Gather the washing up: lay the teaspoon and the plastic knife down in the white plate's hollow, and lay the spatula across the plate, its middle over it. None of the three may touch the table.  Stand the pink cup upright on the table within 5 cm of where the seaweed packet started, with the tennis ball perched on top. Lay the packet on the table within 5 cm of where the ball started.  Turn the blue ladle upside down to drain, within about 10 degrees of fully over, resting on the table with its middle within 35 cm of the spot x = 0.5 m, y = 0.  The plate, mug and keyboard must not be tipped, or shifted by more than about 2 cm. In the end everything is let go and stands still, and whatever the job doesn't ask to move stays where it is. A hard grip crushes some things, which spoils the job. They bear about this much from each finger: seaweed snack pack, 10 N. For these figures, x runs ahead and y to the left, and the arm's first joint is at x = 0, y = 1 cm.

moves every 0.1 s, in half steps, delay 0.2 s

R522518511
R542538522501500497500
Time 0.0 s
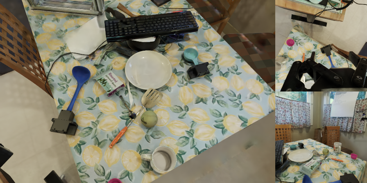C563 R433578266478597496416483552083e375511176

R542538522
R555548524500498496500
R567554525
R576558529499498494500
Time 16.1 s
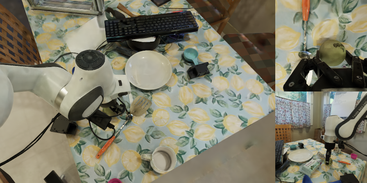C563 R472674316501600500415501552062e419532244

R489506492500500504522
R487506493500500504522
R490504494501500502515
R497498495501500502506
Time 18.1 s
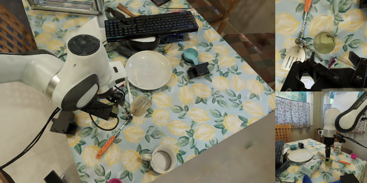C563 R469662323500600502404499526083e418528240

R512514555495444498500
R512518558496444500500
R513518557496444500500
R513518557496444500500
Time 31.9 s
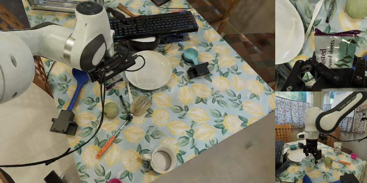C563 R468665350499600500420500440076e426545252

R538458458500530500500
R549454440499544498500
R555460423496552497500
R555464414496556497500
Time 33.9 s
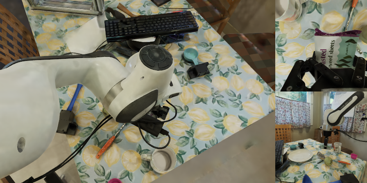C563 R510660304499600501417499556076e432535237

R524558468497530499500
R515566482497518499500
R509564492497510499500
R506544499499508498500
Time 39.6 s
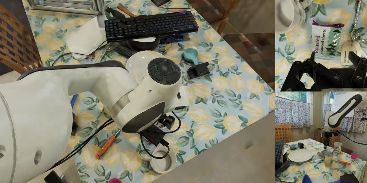C563 R510661307501600504416499555083e432536237

R457498570512446493500
R461502570512448493460
R464506571514448492460
R465514572515448494460
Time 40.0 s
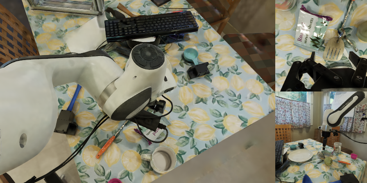C563 R503660317501600508405499532076e431535238

R466522574515446494460
R468530570514450497464
R477538566514456497473
R488538560512462498482
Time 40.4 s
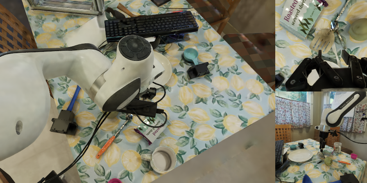C563 R496660326500599513401499510043e431535239

R499532547511474499492
R506530543511478499500
R506528540511480499500
R506526540510482497500
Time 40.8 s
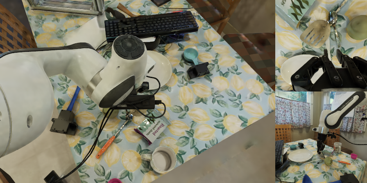C563 R492663331497599516400498495025e432538240

R505526538510484497500
R504526539510484497500
R503526537509486500500
R504526537509486500500
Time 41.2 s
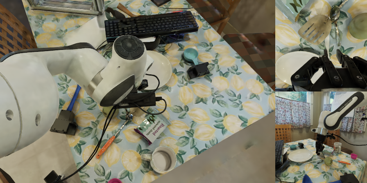C563 R491664333497599517401499489025e433539241

R507524533508488498500
R510520526508490498500
R511518524508494498500
R512516521506494499500
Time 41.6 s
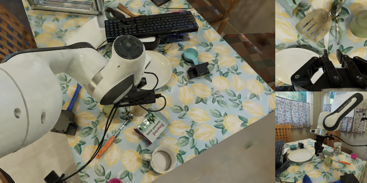C563 R490666336496598518401499484025e434540242

R512516521506496499500
R512516521506496499500
R510514517506498499500
R507512512
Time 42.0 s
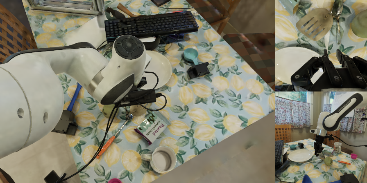C563 R490666337496598519402499483025e435541242

R504506507
hold
R498496501
R497494499
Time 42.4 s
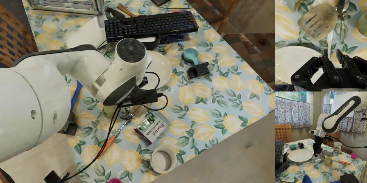C563 R492668338496598521402500482025e436543243

R496496497
R496496497
R496496497
R496496497
R496496497
R496498497
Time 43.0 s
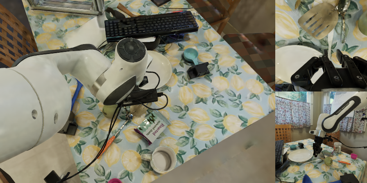C563 R492668339496598521402500482025e436544243

R498498497
R498498497
R498498497
R498498497
R497498495
R497498495
R497498495
R497500495
hold
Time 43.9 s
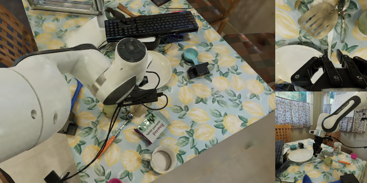C563 R492668339496598521402500482025e436543243

hold
hold
hold
hold
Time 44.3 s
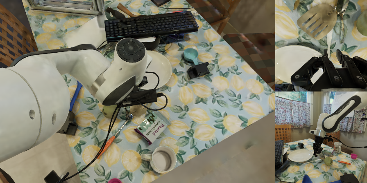C563 R491668338496598521402500482025e436543242

hold
R502504503
R501510506
R500516509
R500522512
R499526514500498500500
R500530516
R500532521
R502534524
R504534528
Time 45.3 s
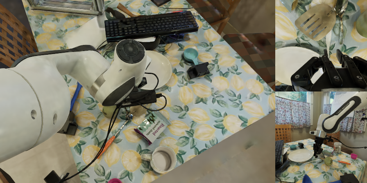C563 R490670338495598520402499482025e436544243

R507534528
R509534529
R510534531
R511528528
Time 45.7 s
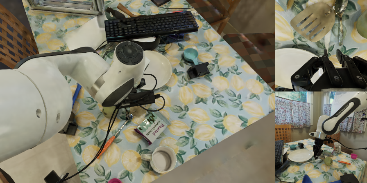C563 R489673338494598520402498481025e436545244

R512528525
R512528525
R513530523
R513530523
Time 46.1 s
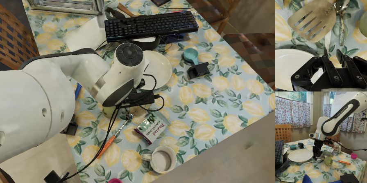C563 R489675339494598520402498481025e437547245

R512532521
R512532521
R513532520
R513532520
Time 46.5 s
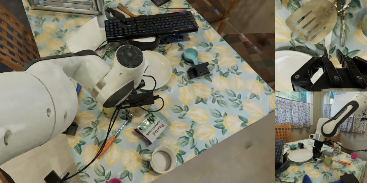C563 R489676339494598520402498481025e437548245

R513532520
R513532520
R513532520
R513534520
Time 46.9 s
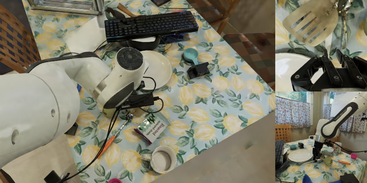C563 R489678339494598520402498482025e438549246

R513538518
R513542518
R511546519
R500500500500500500500
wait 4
R500502500500500500475
R500502500500500500475
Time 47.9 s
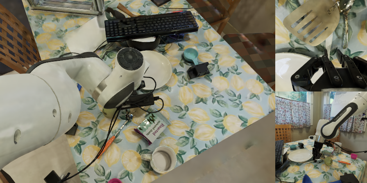C563 R489678340494598521402498482025e438549246

R500502500500500500478
R499502498500500500488
R499506498
R500504500
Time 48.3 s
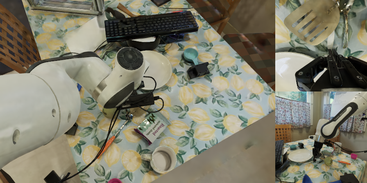C563 R489678340494598521402498482000e438549246

R500504500
R500504500
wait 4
R490500510
R479496519
R470496528
R461496536
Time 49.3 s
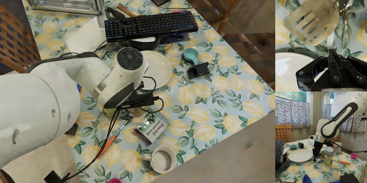C563 R489678340494598521402498481000e437549246

R467488530
R477480524
R490458515
R499436510
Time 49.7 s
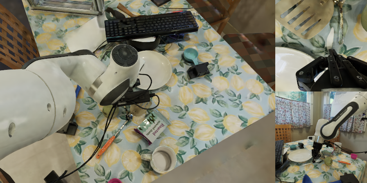C563 R484678343494598521402498480000e436549247

R499418507
R496408505
R493428499
R489450497
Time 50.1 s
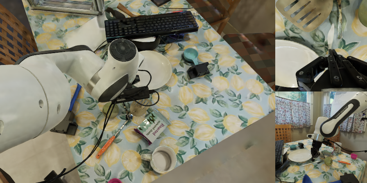C563 R485671345495597522402499480000e435546246

R489472497
R489484497
R491486500
R494484501
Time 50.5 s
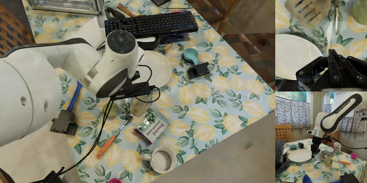C563 R485667344495598521402499480000e433543245

R495482503
R497484502
R497490502
hold
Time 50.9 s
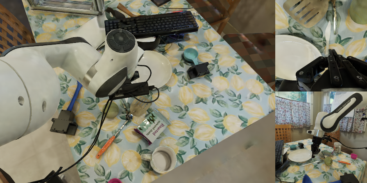C563 R484665344494598521402498482000e433543244

hold
R500506500
R500504500
R503504501
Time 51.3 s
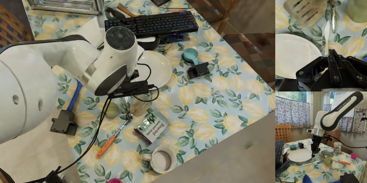C563 R484665344494598521402498482000e433542244

R503504501
R503502501
R503502501
R503502501
R503502501
R503502501
R503502501
R503502501
R503502501
R503502501
R503502501
R505522504496498497528
R506538506495498496528
R506550510493498495525
R510542513495498496516
R513536518497498495507
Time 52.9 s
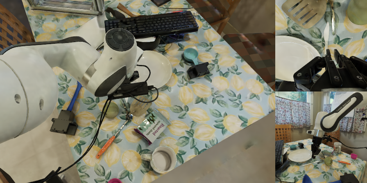C563 R483669343494598518402498481024e433544246

R513530520
R513524520
R513520518
R513518518
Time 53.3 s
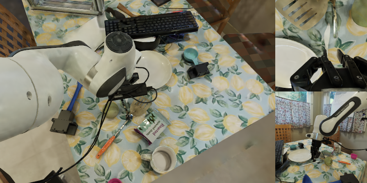C563 R483673344495598517402498480028e433547248

R513518518
R511518519
R511520519
R510516517
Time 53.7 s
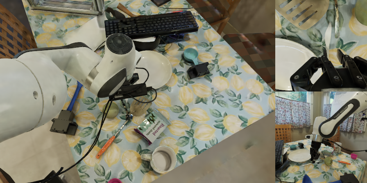C563 R483676345495598517402498480028e433549249

R511510515
R512506514
R513502511
R513502511
